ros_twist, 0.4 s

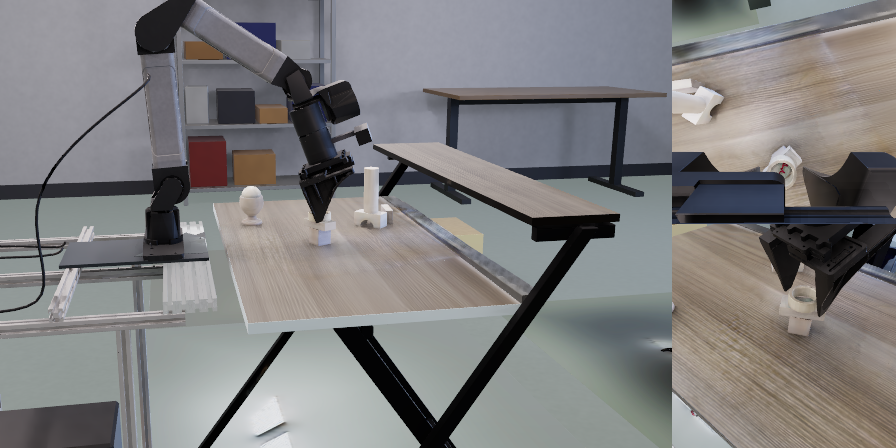R 285 -6 61, 34 -8 -94, -23 -97 0, 64. Camera 21 -1400 382, 20 95 -24, 98 -21 0

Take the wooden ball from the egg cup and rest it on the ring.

twist: {linear: {x: -0.031, y: 0.037, z: 0.098}, angular: {x: -0.01, y: 0.08, z: 0.11}}
gripper: {position: 0.064}
